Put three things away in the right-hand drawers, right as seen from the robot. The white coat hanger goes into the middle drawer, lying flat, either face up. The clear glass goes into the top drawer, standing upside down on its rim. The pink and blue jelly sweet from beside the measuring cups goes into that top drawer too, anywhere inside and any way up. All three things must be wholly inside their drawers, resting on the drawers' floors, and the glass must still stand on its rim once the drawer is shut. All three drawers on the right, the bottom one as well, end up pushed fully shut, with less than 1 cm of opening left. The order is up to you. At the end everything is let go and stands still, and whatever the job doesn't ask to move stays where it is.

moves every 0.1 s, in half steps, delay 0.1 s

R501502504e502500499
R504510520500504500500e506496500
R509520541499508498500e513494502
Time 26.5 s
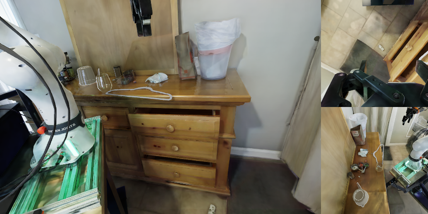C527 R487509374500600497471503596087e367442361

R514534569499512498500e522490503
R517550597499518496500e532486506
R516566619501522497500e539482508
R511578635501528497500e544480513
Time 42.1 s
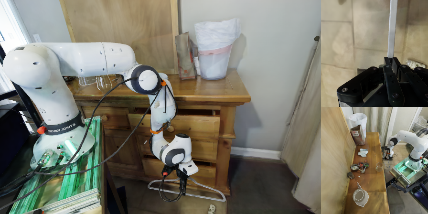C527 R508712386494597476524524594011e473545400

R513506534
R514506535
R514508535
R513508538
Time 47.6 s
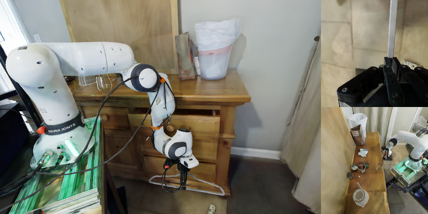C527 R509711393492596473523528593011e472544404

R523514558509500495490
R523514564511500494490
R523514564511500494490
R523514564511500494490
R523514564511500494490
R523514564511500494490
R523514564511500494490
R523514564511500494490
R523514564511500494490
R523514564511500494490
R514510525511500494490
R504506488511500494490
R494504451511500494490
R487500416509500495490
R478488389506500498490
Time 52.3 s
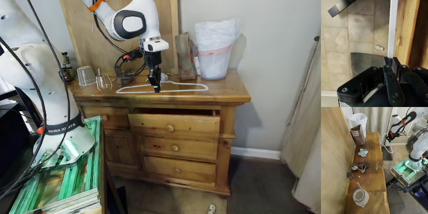C527 R489567419502600498523501597011e403433375

R546526677504504505490
R546550645504504505490
R545572618
R545580586
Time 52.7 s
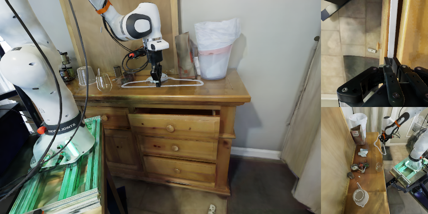C527 R490570440501600499524501597011e415435382

R543580568
R540564552
R539546542
R539534536
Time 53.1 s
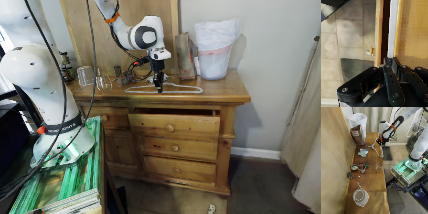C527 R490581446499600498524502597011e427438387

R539528529
R538518527
R538512525
R538506525
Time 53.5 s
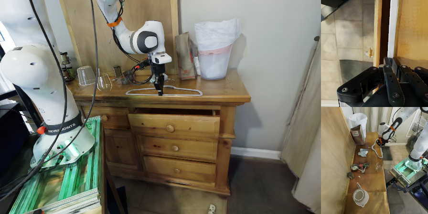C527 R491585447499600499524502597011e431440389

R537504524
R537502524
R535502524
R532504521
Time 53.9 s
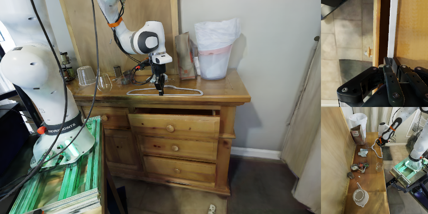C527 R492585448499600499524501597011e432440389

R522504516
R511504509
R503500503
hold
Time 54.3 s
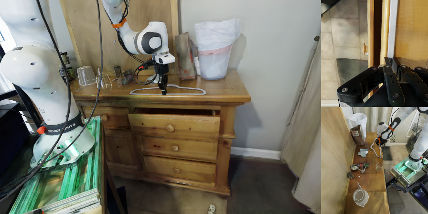C527 R496586451500600500525500597011e435442390

R495498497
R494498496
R496498495
R496498495
R496498495
R496498495
R496498495
R496498495
R496498495
R496498495
R496498495
R496498495
hold
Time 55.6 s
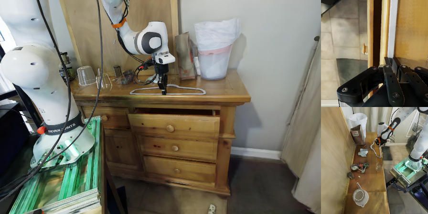C527 R495586451500600500525500597011e434442390

hold
hold
hold
R503498503
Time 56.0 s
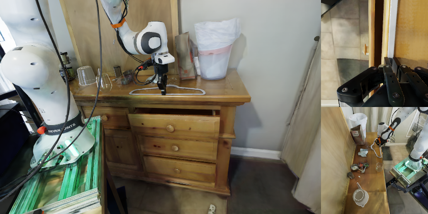C527 R495586450500600500525500597011e434441390

R503498503
R503498503500500500521
R503498503500500500521
R503496503500500500520
R503498503500500500511
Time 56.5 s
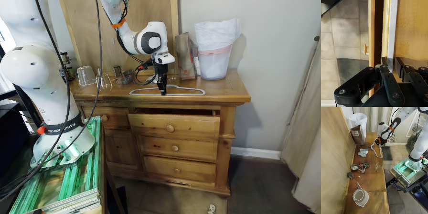C527 R495586450500600500525500597025e434441390

R504462499500498500500
R503430495503496501500
R508426460509476503514
R504440454510474505514
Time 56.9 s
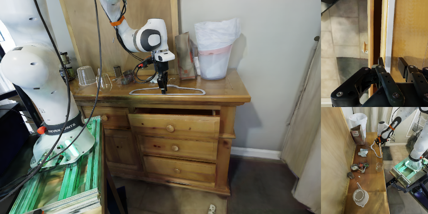C527 R496582450501600501524499597033e431440389

R505460425515460508511
R495482434511468507500
R495496422516458510516
R494502430515460508516
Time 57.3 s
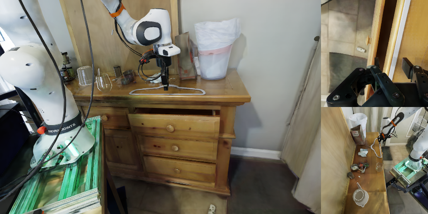C527 R499575442499600508509493599046e425437384

R500506416521450508516
R501504426521456506507
R503514419525450505511
R500516437522456503511
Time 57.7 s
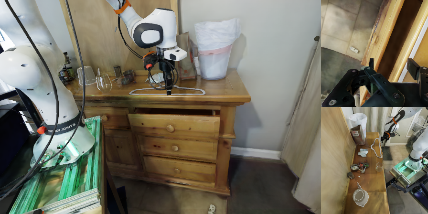C527 R501576430494599516489484598064e423436381

R500526430528448501508
R500526448525456500500
R501544445531452498505
R501546458528460497505
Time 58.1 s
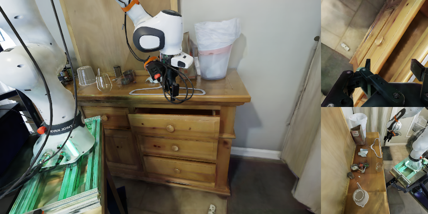C527 R502578420490596525468473591074e425436379

R505564452534452495500
R505560463530460494500
R509574457535452493506
R511562471532462494506
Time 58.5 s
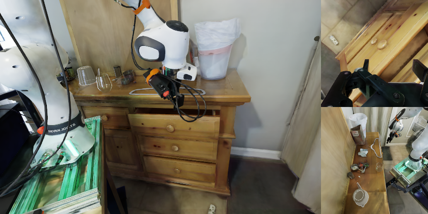C527 R501585411487593535449463578079e431438377

R519578462541452491500
R518594479546448487500
R519612494551442483500
R513628540548450480500
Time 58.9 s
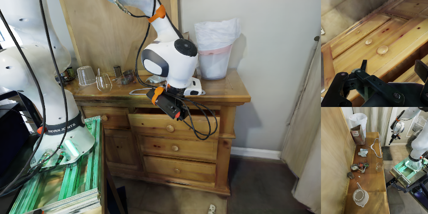C527 R501595405482587547431455557085e442443373

R509634584543456477500
R503630619539464477500
R501624630532470477500
R503602606522482482500
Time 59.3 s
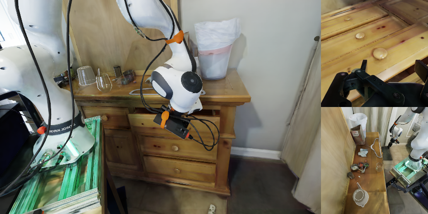C527 R499611413478578558417454531085e459455370

R507584578515492487500
R512556544510498491500
R516534524506500494500
R517518513506500494500
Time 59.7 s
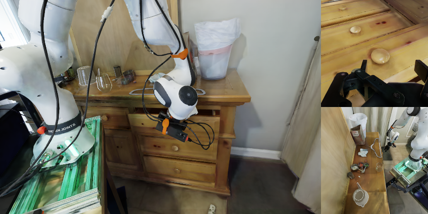C527 R498622424477576561413456523085e468465371

R516510510504500494500
R513508508504500494500
R509510510504500494500
R507510508
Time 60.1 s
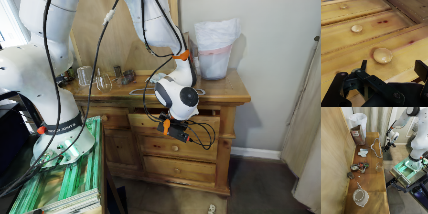C527 R499623425478576562413457522085e469466371

R504510505
R503506503
hold
hold
